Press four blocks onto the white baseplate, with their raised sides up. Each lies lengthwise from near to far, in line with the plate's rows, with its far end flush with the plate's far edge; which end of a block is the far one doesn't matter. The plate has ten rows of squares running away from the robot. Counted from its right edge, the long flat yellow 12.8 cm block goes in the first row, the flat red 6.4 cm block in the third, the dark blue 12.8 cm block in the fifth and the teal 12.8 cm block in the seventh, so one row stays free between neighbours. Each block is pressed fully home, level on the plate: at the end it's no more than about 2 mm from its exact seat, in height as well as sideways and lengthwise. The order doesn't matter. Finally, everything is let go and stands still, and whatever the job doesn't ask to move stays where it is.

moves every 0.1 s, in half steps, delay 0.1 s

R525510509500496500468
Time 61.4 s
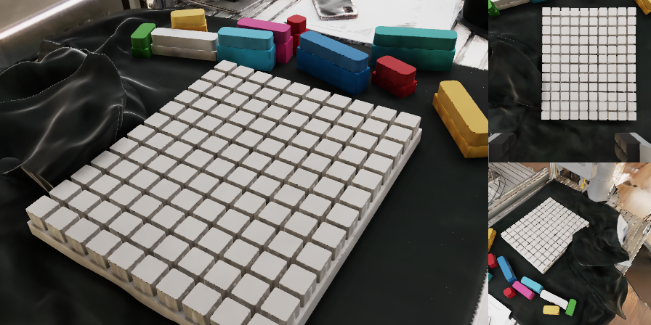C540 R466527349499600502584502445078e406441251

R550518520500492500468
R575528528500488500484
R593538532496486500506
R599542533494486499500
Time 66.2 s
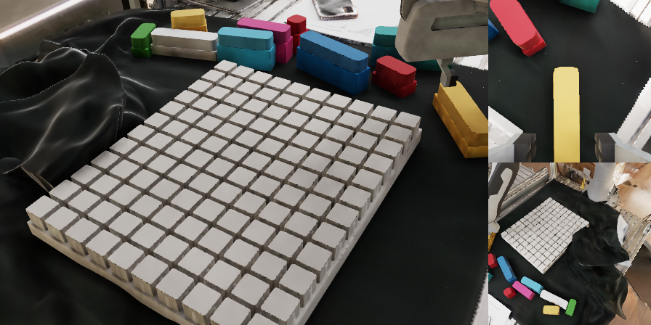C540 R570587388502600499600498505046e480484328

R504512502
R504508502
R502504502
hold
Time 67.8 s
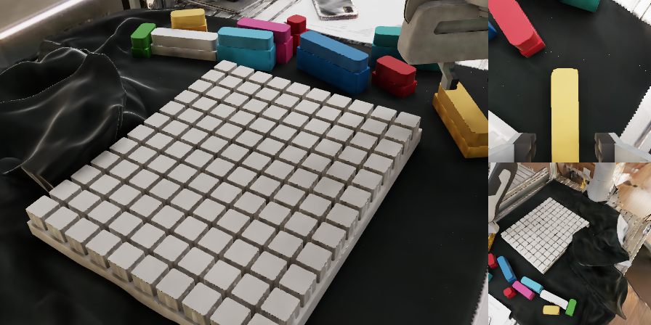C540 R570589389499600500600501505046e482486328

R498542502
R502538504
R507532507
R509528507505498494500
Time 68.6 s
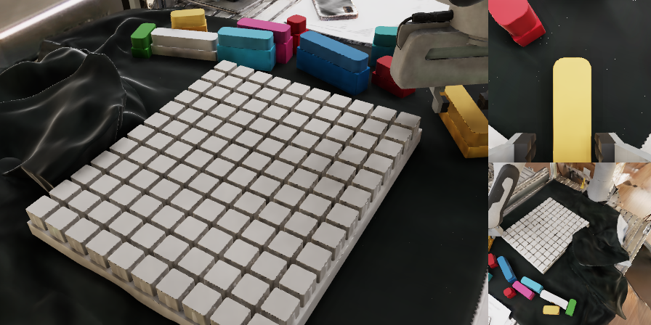C540 R569597388498600499600502506046e483490329

R511522507
R511518509
R511512509
R511508509
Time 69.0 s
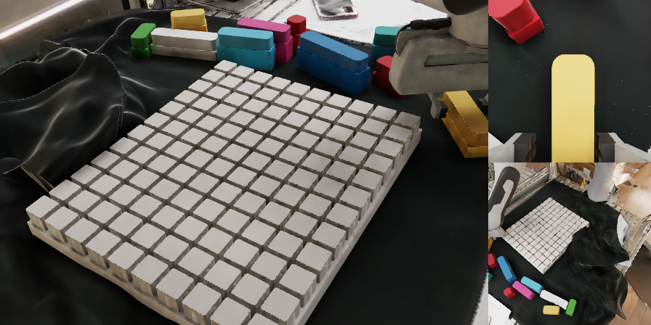C540 R568599387498600498600502506046e483491329

R511506507
R511506507
R510508505
R506506503
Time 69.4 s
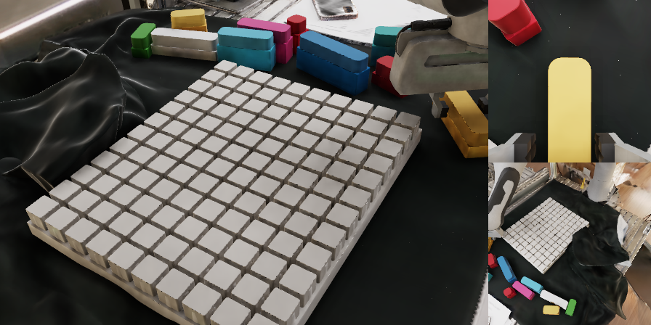C540 R569600388499600499600501506046e483492329

R504504502
hold
hold
hold
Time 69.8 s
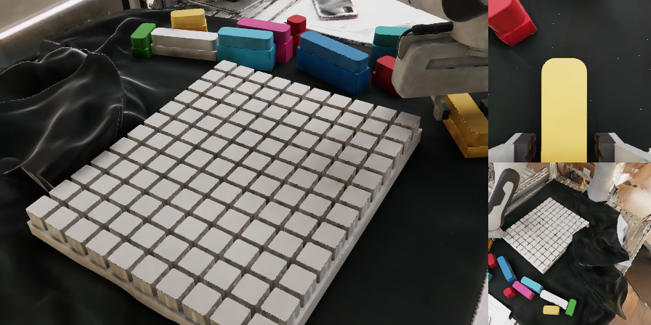C540 R570601389500600500600500506046e484493329

hold
hold
hold
R498500498498500500460
R498500498498500500460
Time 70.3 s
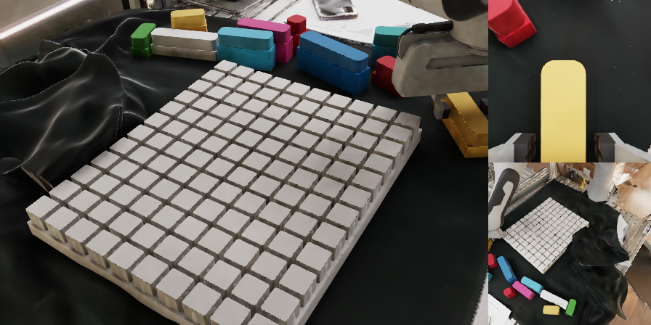C540 R570600389500600500600500506038e484493329

R498500498498500500471
R498500498498500500481
R498500498498500500481
R498500498498500500481
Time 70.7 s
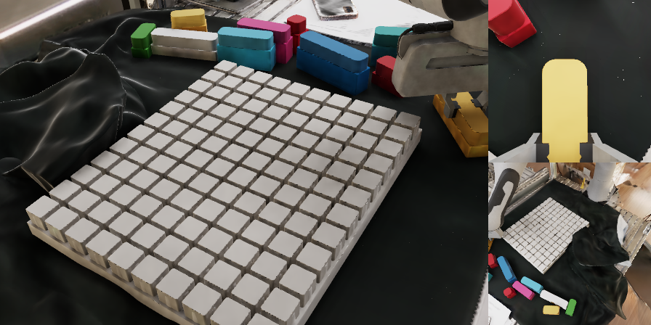C540 R570600389500600501600500506019e484493329

R498478498498504500490
R498456498498506500490
R483434488498520500490
R470414479498534502490
R442420459498544502490
R418432445498550504490
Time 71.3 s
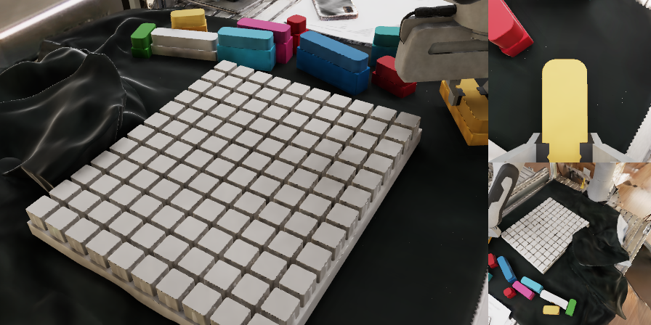C540 R571596389501600501600499500019e483490329

R401452433498552504490
R393468428498552502490
R414478440498538500490
R418482443500534500490
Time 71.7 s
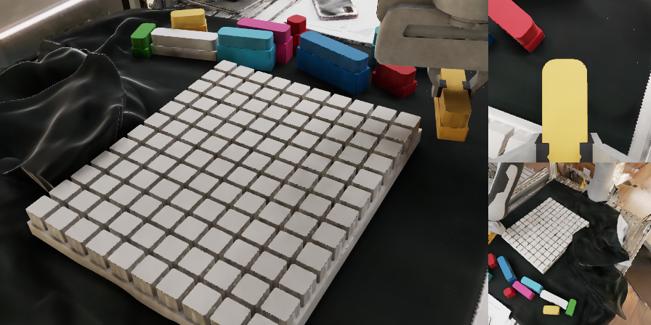C540 R561589383500600500597500475019e476477327

R425484448500534498490
R429484450500534498490
R442482459500526498490
R448482464500522498490
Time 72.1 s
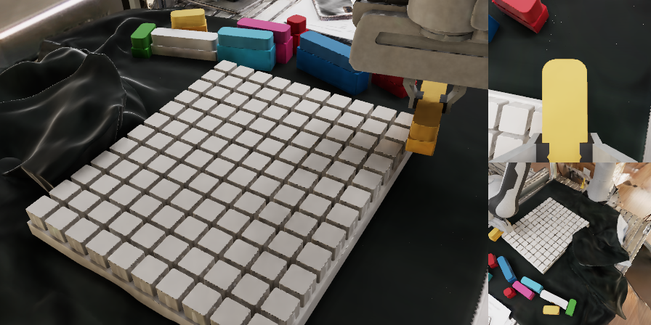C540 R553589377500600500592500461019e472470326

R453484469502520498490
R457486471502520498490
R461488474500518498490
R465488474500518498490
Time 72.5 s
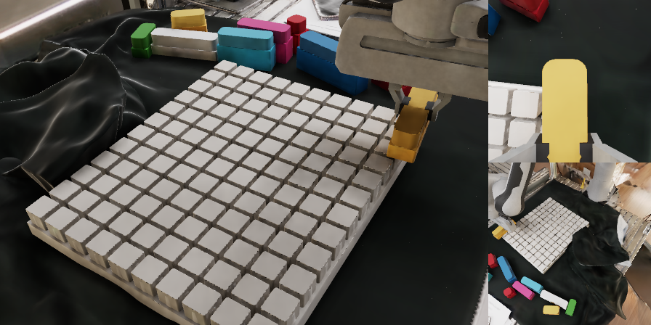C540 R548589374500600500589500454019e469467325

R466488476500516498490
R466486478502516498490
R466486478502516498490
R472486481500512498490
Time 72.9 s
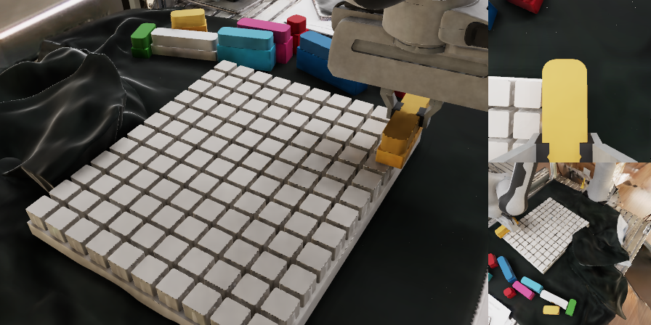C540 R546590372500600500586500449019e468465325

R475486485500508498490
R481486488500506498490
R483486490502506498490
R485486490502506498490
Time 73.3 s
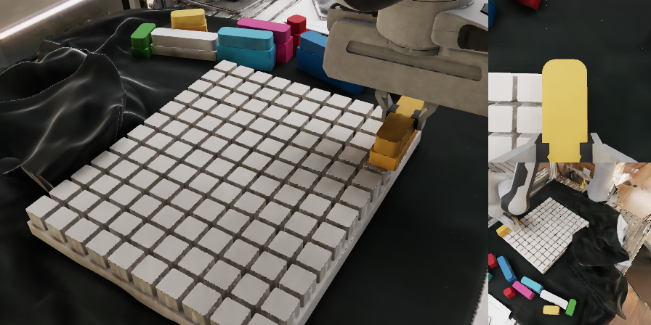C540 R544590371500600499585500447019e467464325

R485486490500506498490
R487486491
R489490495
R492494497
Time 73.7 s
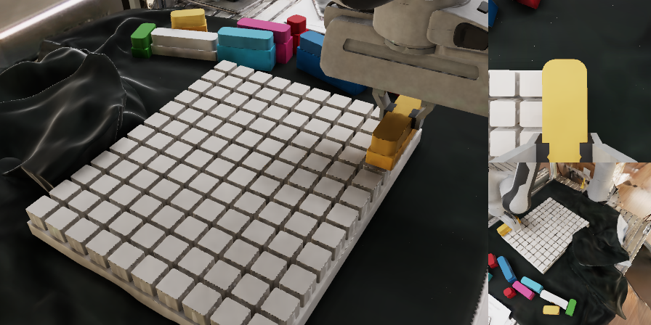C540 R543588370500600500584500445019e466463324

hold
hold
R504504500
R504504502
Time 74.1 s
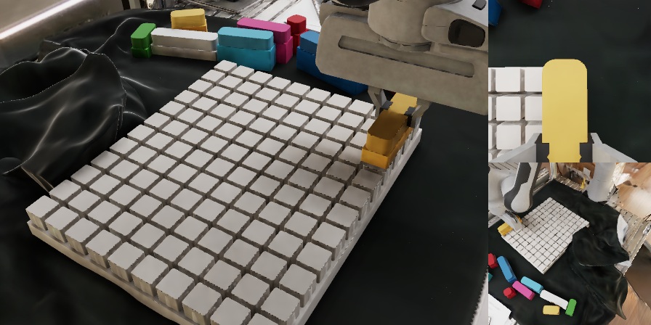C540 R542587370500600500583499445019e465461324

R504504502
R504504502
R504504502
R504504502
R504504502
R504504502
R504510502
R504516504
R504516504
R504518504
R503518506
R503518506
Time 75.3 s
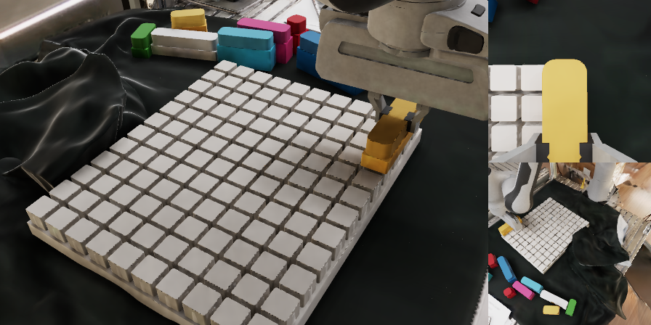C540 R542589369501600499583499445019e465462324

R503520508
R503516508
R505512509
R505506509
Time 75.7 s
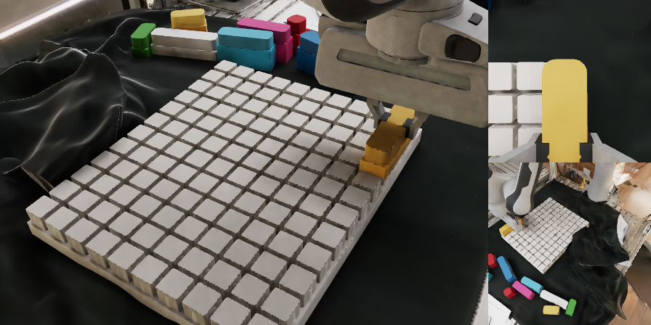C540 R542591369501600499583499444019e466463325

R505506509
R505506509
R505506509
R503506508
R504506504
R502504502
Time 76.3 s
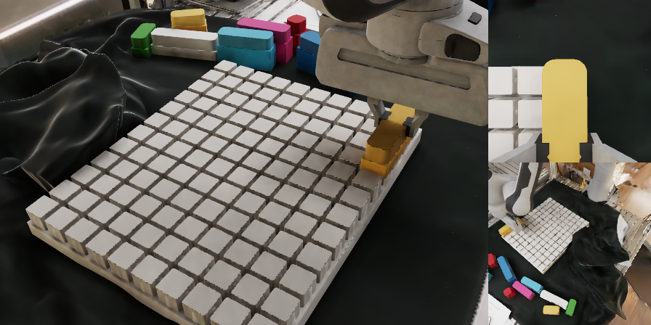C540 R542591370501600499583499445019e466464325

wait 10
R500504498
R498506498
R500510498
R500514498
R500518498
R500522498
R500526498
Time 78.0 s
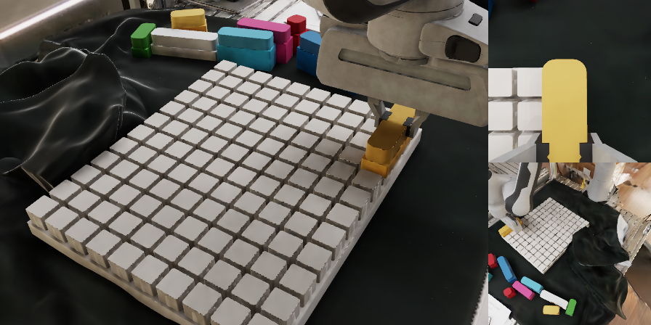C540 R542591370501600500583499444019e467464325

R500530498
R500532498
R500530498
R500522498
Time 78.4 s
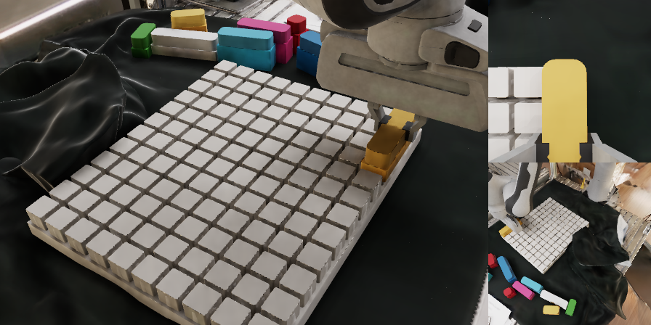C540 R542593370500600500583500444019e467465326

R500514498
R500508498
R500504498
hold
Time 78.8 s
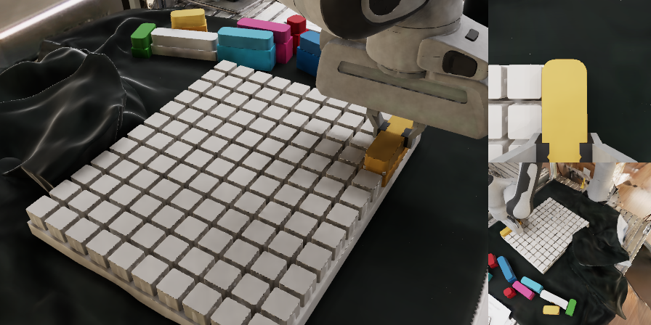C540 R542595370500600500583500445019e468466326

hold
R500498498500500500527
R500492498500500500527
R502472502500496500526
R501450506502492500505
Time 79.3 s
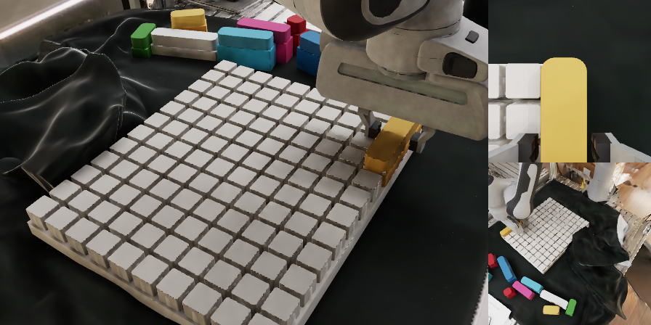C540 R542596370500600499584500445044e468466326

R507444527502478500500
R507442543500466502500
R508450555498456502500
R509458561496452502500
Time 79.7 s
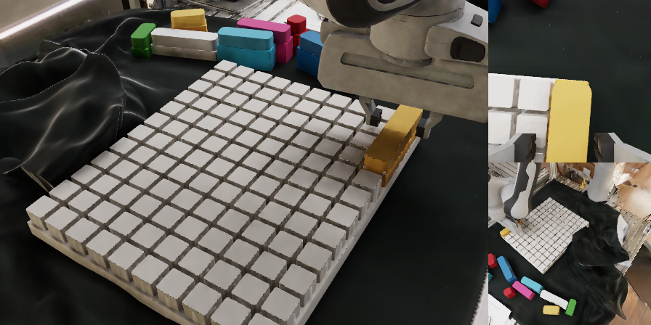C540 R544593375501600502589500455046e468466326

R513468562496450502500
R518476560494450501500
R521484561494448501500
R523488561494448501500
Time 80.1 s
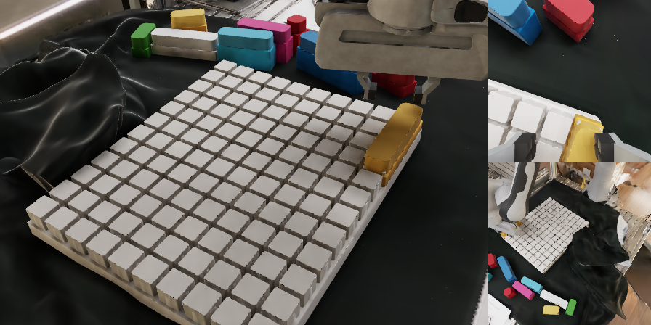C540 R545589385501600503598500478046e469468327

R525488563494448501500
R527488563494448499500
R527486563492448499500
R527486565492448499500
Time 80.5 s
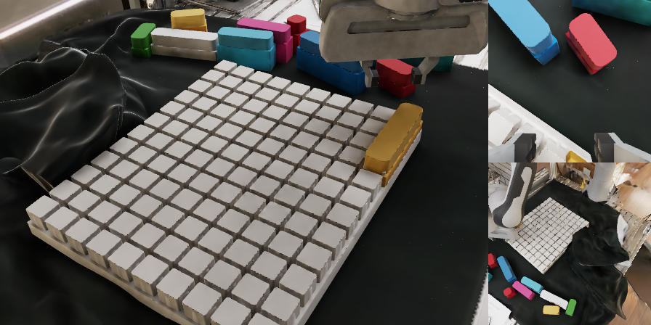C540 R547590395500600503600500504046e472474329

R527486565492448499500
R529486568492448497500
R525486545494464497500
R523486543494466497500
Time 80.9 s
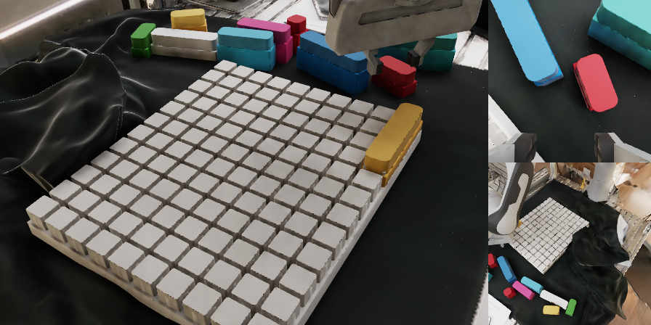C540 R549590405499600503596500529046e475480332

R522486537492468497500
R520484536492468497500
R517482528492476497500
R513482524492480497500
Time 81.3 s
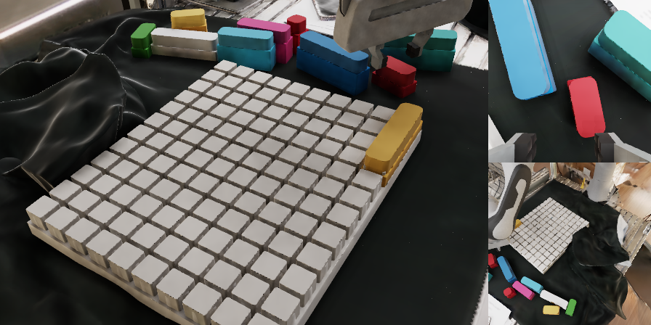C540 R551591410499600503590500543046e476486333

R514484520492482497500
R512482519492482497500
R512482519492482497500
R512482519492482497500
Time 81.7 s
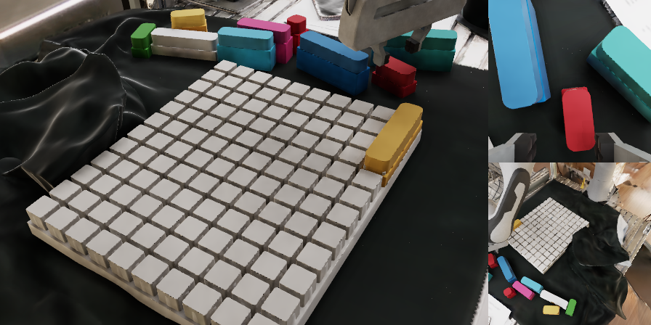C540 R552591414499600503586499551046e477489334

R512482519492482497500
R510482515492486497500
R509482509492490497500
R508480505492494497500
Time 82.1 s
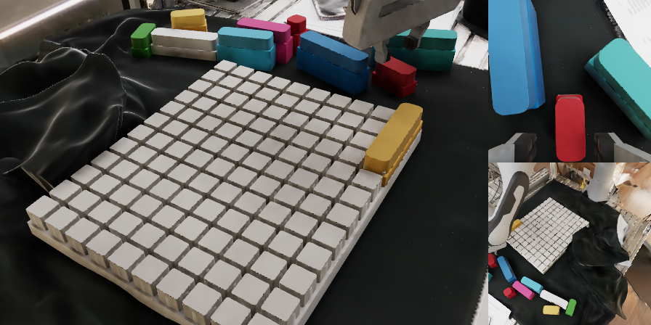C540 R553592417498600504582499557046e478493335

R506478501492496497500
R504476498492496497500
R502476498490496497500
R502478500492498497500
